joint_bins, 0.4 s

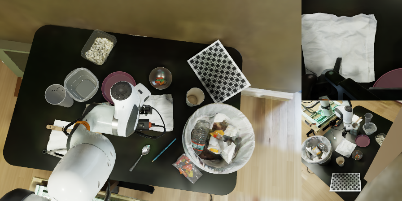R joints -34 15 20 -135 -20 147 -8, 491 -128 158, -3 -9 -100, -17 98 -8, 88. Camera 340 -230 1188, 21 5 -98, 20 -98 0

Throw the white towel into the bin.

109 147 143 136 119 134 128 253
